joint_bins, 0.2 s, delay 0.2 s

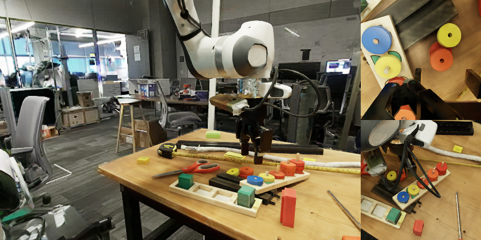R joints 5 23 -3 -119 3 142 26, 590 17 56, -1 0 -100, 44 90 0, 59. Camera 63 -305 298, 63 74 -22, 76 -65 -3

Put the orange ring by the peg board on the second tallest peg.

128 128 128 127 128 129 127 182
